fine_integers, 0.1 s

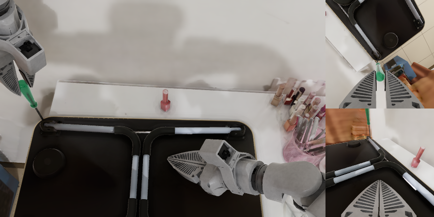R 374 21 25, 35 72 -61, 90 -44 0, 0. L 464 367 194, 0 14 -99, -81 58 8, 23. Camera 38 26 856, 50 3 -86, 6 -100 0
37436,2109,2539,-20812,-13075,-10343,0,46392,36697,19417,-13986,27416,1895,2313

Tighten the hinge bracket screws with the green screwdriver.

37340,2015,2270,-20880,-13060,-10254,0,46282,36802,19303,-12156,28198,1857,0
